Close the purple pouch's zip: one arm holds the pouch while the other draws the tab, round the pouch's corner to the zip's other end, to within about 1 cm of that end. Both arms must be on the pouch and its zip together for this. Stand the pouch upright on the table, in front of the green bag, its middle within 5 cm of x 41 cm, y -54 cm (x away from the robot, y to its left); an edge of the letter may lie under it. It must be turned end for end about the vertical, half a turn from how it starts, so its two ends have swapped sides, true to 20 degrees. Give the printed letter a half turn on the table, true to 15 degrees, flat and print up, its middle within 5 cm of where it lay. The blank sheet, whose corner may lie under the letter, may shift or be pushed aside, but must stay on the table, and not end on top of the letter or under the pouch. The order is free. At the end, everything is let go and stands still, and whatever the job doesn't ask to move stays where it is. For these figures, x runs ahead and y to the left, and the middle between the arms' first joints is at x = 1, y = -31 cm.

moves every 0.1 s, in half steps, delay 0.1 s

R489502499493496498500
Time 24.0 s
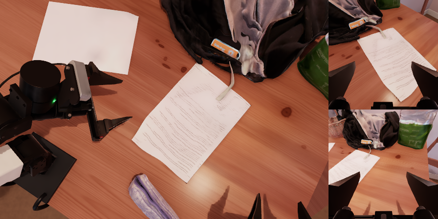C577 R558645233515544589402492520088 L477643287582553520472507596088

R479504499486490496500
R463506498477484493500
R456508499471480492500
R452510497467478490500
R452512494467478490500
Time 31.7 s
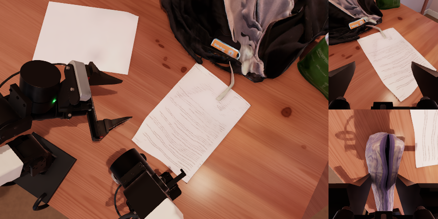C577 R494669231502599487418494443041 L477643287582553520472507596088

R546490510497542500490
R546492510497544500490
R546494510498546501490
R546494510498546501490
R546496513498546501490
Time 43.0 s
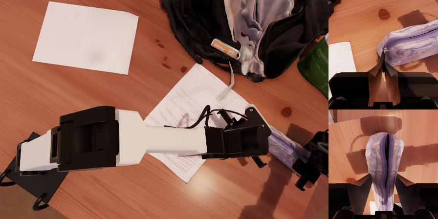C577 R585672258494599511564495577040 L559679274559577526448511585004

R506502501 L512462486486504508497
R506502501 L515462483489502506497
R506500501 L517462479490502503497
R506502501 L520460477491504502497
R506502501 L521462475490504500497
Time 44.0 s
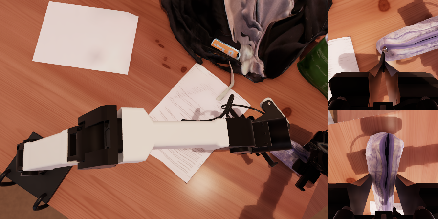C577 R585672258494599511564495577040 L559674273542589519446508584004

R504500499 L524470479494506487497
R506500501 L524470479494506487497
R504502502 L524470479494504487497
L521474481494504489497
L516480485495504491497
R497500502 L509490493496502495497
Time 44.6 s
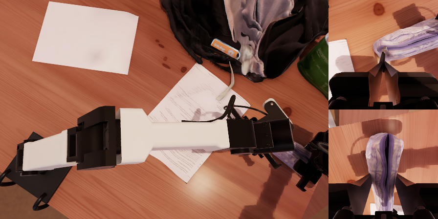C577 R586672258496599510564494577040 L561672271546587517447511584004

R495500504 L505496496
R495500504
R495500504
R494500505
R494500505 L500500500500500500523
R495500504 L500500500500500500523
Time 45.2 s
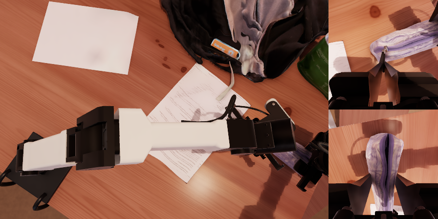C577 R586672258497599510564494576040 L562670270548586515448514585006

R495500504 L497504505504500502517
R495500504 L484520518505496509500
R495500504 L482522519506496511500
R495498504 L487516513503498508500
R496500501 L492512509
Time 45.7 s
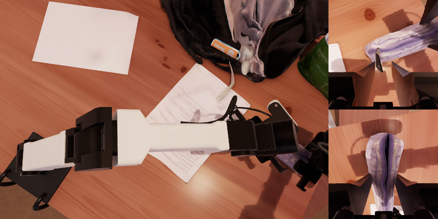C577 R586673258496599510564494576040 L563669269549586515449515585025

R497500502 L491502502
R497500502 L490490497
R497498502 L485476494
R497498502 L484462492502502496500
R497498502 L485470497504508492500
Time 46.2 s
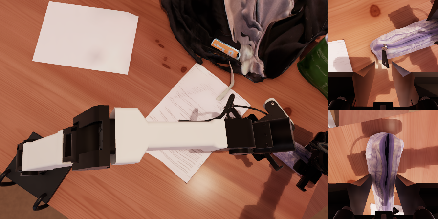C577 R586673258496599510564495576040 L560668270547587515449513585025

R497500502 L488480504504516486500
L496492511505526478506
L502496516508532471506
L506500518508536468507
L507498515510540467500
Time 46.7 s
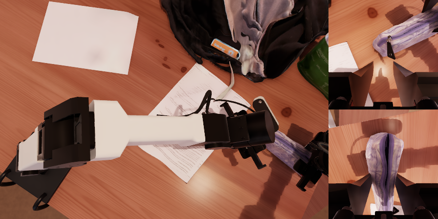C577 R586673258496599510564495576040 L555669273560580510466514593032

L507496512508540465506
L507496512510540464505
L507496512510540464506
L504494512511542466500
L503494510510542467506
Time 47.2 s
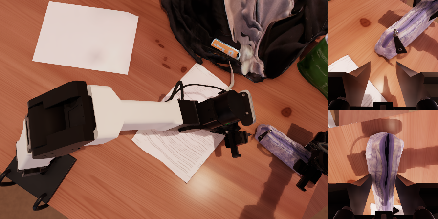C577 R586673258496599510564495576040 L554673277575566496494513599040

L502500509510542467505
L500506510508540468507
L501506507508542468500
L507504502505542471508
L513504497502544473506
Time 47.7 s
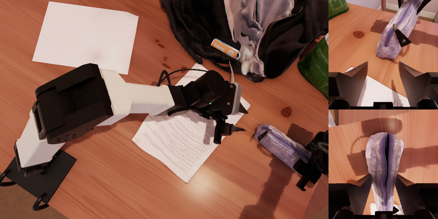C577 R586673258496599511564495576040 L554677282584548474527504596051

L521502491496546475509
L526504487491546476507
L526508485490544480510
L525510483489542483507
L524508479493534488506
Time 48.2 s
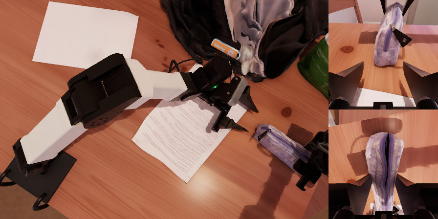C577 R585673258495599511564494576040 L561680281578532447556501583065

L525508473494526492500
L527506466495516497500
L524506463496508498500
L516504472
L518502481
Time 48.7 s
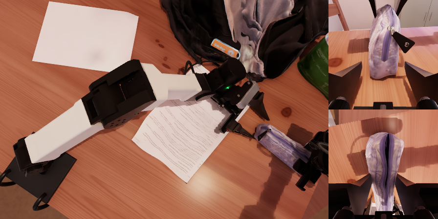C577 R585673258495599511564494576040 L566682276573528438564501577067

L516502485
L515502483
L514502482
L509500488
L509500488
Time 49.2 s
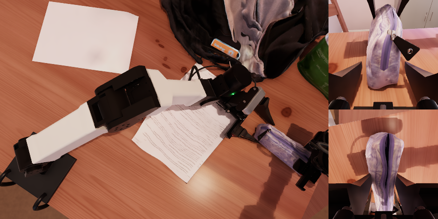C577 R585673259495599511564494576040 L570683273573528438564501577067

L510500490
L512502486
L509502488
L504500492498502501460
L502498496497502500460
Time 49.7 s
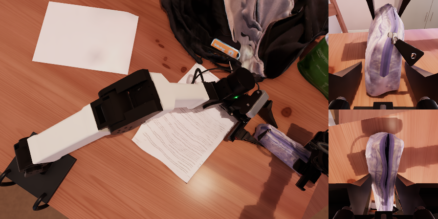C577 R585673259495599511564494576040 L572683271573528438564501577061

L499500496497502500460
L499500496497502500460
L499498496498502501460
L499498496498502501460
L499500496
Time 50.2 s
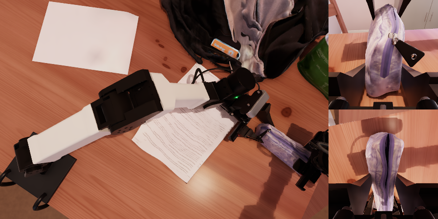C577 R585673259495599511564494577040 L572683271573528438564501577046

hold
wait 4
R502500499499500498527
R502500499497500500527
R502500499499500498524
R504494499500500497506
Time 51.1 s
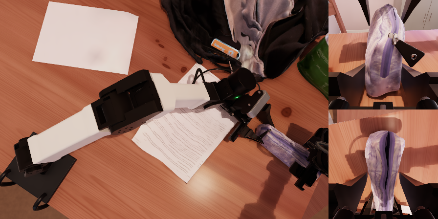C577 R585674258494599510564496577065 L572683270572528437565502576046

R506492501 L499500506
R506494501 L499500506
R506496501 L499500506
R502480499500498500500 L499500506
R499464496500494500500 L501500504
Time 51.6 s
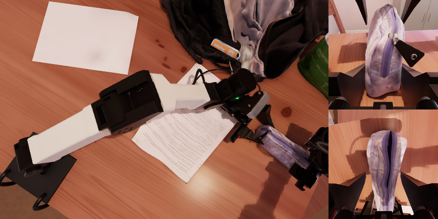C577 R585673258495599510564495577066 L572683270572528437565502576046

R494446492500488500500
R490440487499484498500
R484448490498478494500
R478462492497472490500
R473482498498466484494
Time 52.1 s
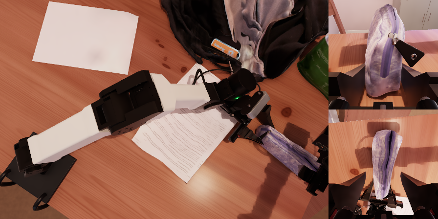C577 R583661257497599511555493583066 L572683270572528437565502576046

R472492504498462481494
R472500507497460477492
R473502508499460476495
R475500510500458474494
R476500511500458474500
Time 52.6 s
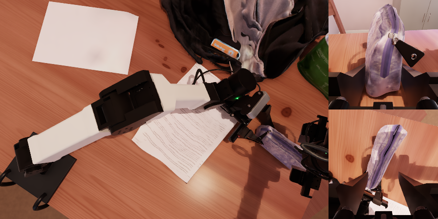C577 R576659258509599510527488596056 L572683270572528437565502576046

R476500511500460474493
R475500510500460474495
R475500510500460474493
R474498513501460476500
R476498514503460475494
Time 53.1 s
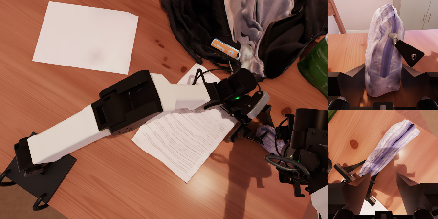C577 R569660259524596514493487599047 L572683270572528437565502576046

R476498514502458473500
R474498513502458473494
R473498514500460474495
R474496515500460474493
R476498514501462476495
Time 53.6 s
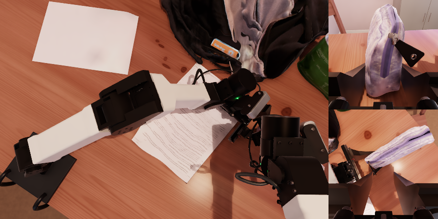C577 R562660261535590524460491591038 L572683270572528437565502576046

R486498511502474483500
R487496510502478486500
R489496509502480486500
R486498508502478486500
R489498509501482489500
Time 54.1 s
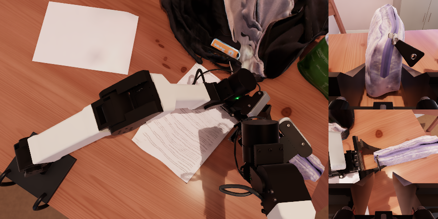C577 R558660262540586532441498581034 L572683270572528437565502576046

R487496510503482490494
R486498508503482488494
R489498509503486490500
R495498507501492494500
R501496504
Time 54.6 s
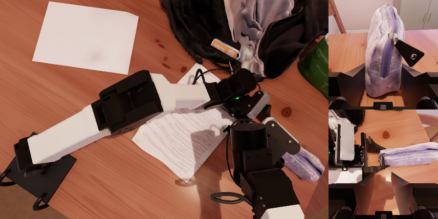C577 R556660263542583537431502573029 L572683270572528437565502576046

R500498503
R500498503
R500498503
R500498503
hold
hold
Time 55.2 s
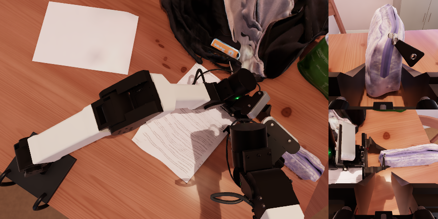C577 R556660264542583537431503572029 L572683270572528437565502576046

hold
R505508503503500498500
R511516504
R518526506505500496500
R523534507506502495500
R515524506505502496500
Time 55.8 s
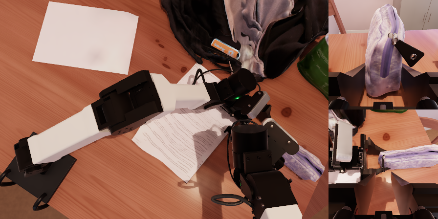C577 R558663264544581539431502572029 L572683270572528437565502576046

R515518509505502496500
R515520509
R514520504
R511516507
R509514508
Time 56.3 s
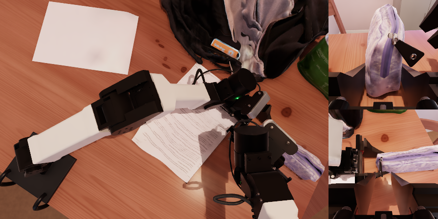C577 R561668266546579541431502573029 L572683270572528437565502576046

R507514505500500500500
R507514505
R507514505
R507514505
R504512505
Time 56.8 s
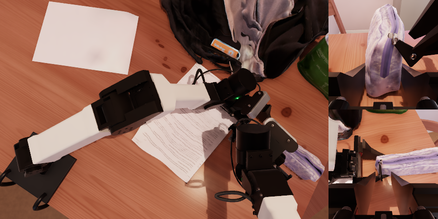C577 R562670267547578541432503573029 L572683270572528437565502576046

R504512505
R502510503500500503471
R500508500500498503471
R499506498500498503484
R505506493
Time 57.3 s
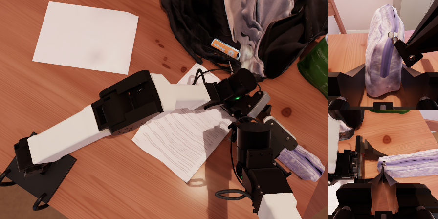C577 R562671269546578543430501572003 L572683270573528437565502576046

R505506493
R505506493
R505506493
R505504493
R503504495
R503504495
R503504498
R502504496
R503502495
R502502496
R502502496
R503502498
R502502496
R502502496
R503502498
R503498495490492500498
R505496491484484502498
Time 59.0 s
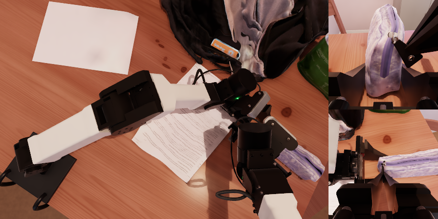C577 R562671269544579543430501571003 L572683270573528437565502576046

R506492488477474506498
R508490484472466507498
R509490483469462506498
R510488484469462506498 L498500504
R512486486470462504498 L499500508
